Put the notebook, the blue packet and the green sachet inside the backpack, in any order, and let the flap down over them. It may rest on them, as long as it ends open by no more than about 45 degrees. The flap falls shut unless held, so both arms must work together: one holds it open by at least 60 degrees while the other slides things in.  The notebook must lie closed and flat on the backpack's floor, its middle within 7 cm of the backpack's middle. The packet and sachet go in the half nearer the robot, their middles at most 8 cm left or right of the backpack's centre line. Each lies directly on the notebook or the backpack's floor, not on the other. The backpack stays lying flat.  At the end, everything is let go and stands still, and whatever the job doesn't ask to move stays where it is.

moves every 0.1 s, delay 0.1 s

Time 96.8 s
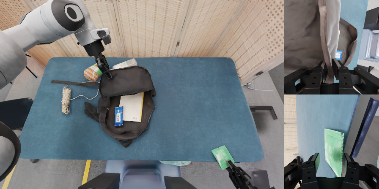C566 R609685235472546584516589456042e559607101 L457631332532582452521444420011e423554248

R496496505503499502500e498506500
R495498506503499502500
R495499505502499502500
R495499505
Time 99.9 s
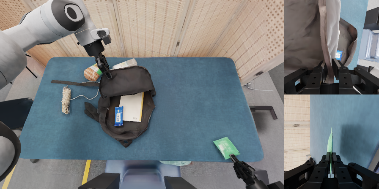C566 R612674249468537587513593466004e571613103 L458631332532582452521444420011e423554248

R465467552495481496496
R444476541493476495496
R432481534493474494496
R423483529492471492496
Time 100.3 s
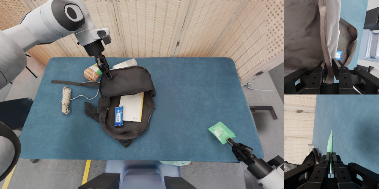C566 R600664266451540577524591468004e596612110 L458631332532582452521444420011e423554248

R418486526490470491496e573460549
R418488524489469489496e577458562
R418490524489469488496
R418494523489469487496
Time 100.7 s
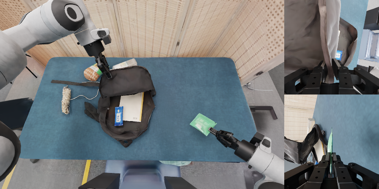C566 R575657276432546557538589474004e617608126 L458631332532582452521444420011e423554248

R421497523490470487496
R425501524491472488496
R427503525492474488496
R427505525493477489496e530464616
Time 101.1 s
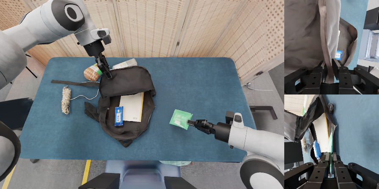C566 R549654283422555531552584482004e635603155 L458631332532582452521444420011e423554248

R427507525494479489496e517465617
R426509524496482489496
R426510525498484490496
R425511525499486491496
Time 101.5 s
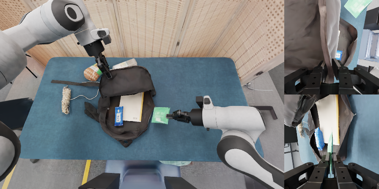C566 R524655290421560511559580490004e639600188 L458631332532582452521444420011e423554248

R426512526500487491496
R432515525501489491496
R439519524502491492496
R453526520502494493496
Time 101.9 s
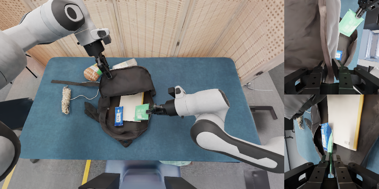C566 R500658295422563499563578498004e633598216 L458631332532582452521444420011e423554248

R464530517503496494496
R479530513503498495496
R489527510504499495496
R498522507504500496496
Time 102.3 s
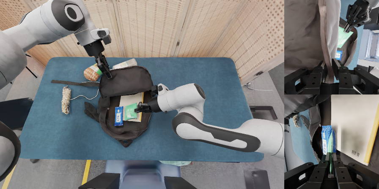C566 R489667298424565494565576500004e625599231 L458631332532582452521444420011e423554248

R501519506504501497496
R503511504504501498496
R502505504505501499496
R501500504505500499496
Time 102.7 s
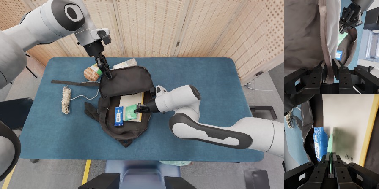C566 R489672299425566494566575499004e623600233 L458631332532582452521444420011e423554248

R500498504505500499496
R500498503505500499496
R500498503505500499496
R500498502504500499496
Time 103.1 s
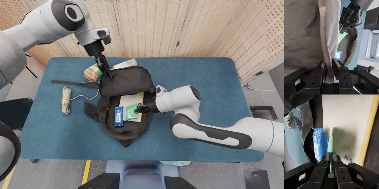C566 R489672300425566496566575501004e623600233 L458631332532582452521444420011e423554248

hold
hold
R501501498
R502501498
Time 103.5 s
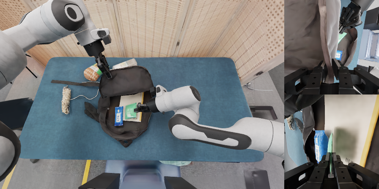C566 R489671300425566497566575503004e623600233 L458631332532582452521444420011e423554248

R502501498
R502500498
R501499498
R501499498
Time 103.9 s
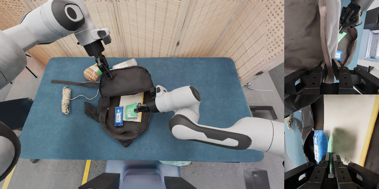C566 R489672300425566497566575503004e623599233 L458631332532582452521444420011e423554248

hold
hold
hold
hold
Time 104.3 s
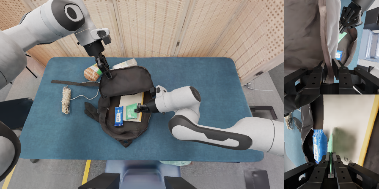C566 R489672300426567497567574503004e623598233 L458631332532582452521444420011e423554248

hold
R500503500499500501531
R501507500499500501531
R501510500499500501531
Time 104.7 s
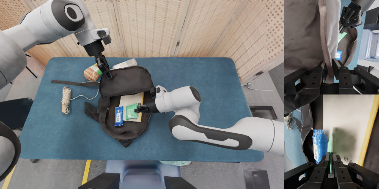C566 R489672300426567497567574503015e623598233 L458631332532582452521444420011e423554248

R501512501500500501520
R501513501500500501508
R500513502
R506508502
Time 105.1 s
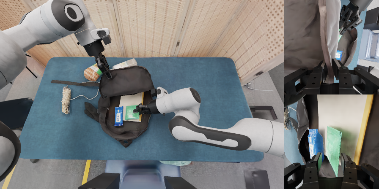C566 R491675299426567497567574500035e623599233 L458631332532582452521444420011e423554248

R512504503
R520495504502498501500e511501485
R529487504502498501500e516498477
R539470502501498501500
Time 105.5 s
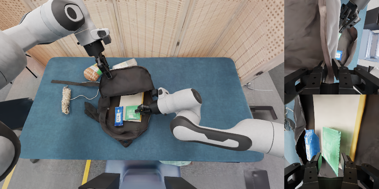C566 R493676300426568498568574500035e624599231 L458631332532582452521444420011e423554248

R545454499500497501500
R554442495500498500500
R561438492500498498500
R568444488500500496500
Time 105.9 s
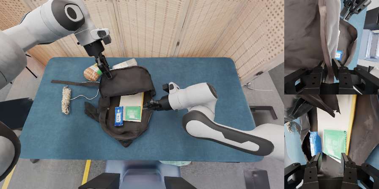C566 R508662303426567499567574500035e631595218 L458631332532582452521444420011e423554248

R573450485500501494500
R576455484500502493500
R577458483500503492500
R554470486500501495500
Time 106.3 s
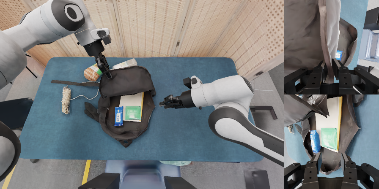C566 R530648301431572503572569496035e637589201 L458631332532582452521444420011e423554248

R531482489501499497500
R510492492
R499496493500496501500
R497496495500496501500
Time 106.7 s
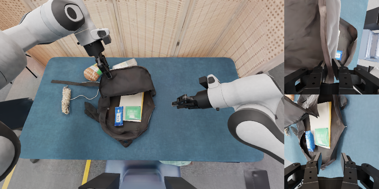C566 R538644299434575505574566494035e638585192 L458631332532582452521444420011e423554248

R500496497500496501500
R501496499500497501500
R502496500
R503497502
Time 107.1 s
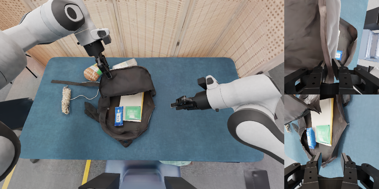C566 R537644297433574503574567496035e638585192 L458631332532582452521444420011e423554248

R504498503
R504499503
R503500502
hold
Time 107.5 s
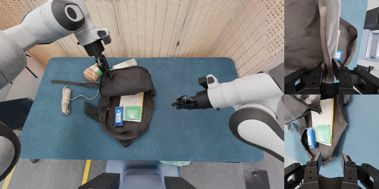C566 R538643298433574503574567497035e638585192 L458631332532582452521444420011e423554248

hold
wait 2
L502501489507500501490
L503503478515500502490
L504504468521499503490
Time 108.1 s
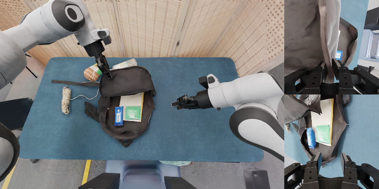C566 R538643298433574503574567496035e638585192 L459632331532583455521447417011e424550243

L501503458525499504490
L498504451526499504490
L497506449527499504490
L497510449526499505490
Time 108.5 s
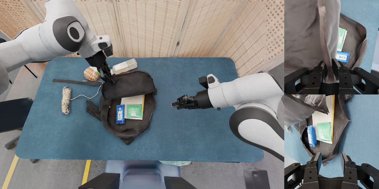C566 R538643298433574503574567496035e638585192 L461634323530593477523470407011e429536225

L497513450526499505490
L497515451526499505490
L497516453525499505490
L497517455525500505490
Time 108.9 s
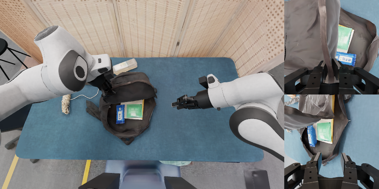C566 R538643298433574503574567496035e638585192 L462639311528596503525495403011e439527203

L499517457526500506490
L501518460526500505490
L503519461526500505490
L502512471518501505490
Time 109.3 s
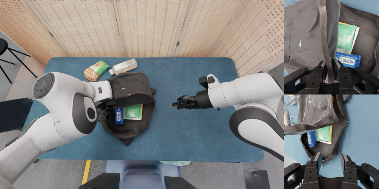C566 R538643298433574503574567497035e638585192 L463646300524593528527522406011e447526187

L501506481510501504490
L501500492503502501490
L503497499
L504497501
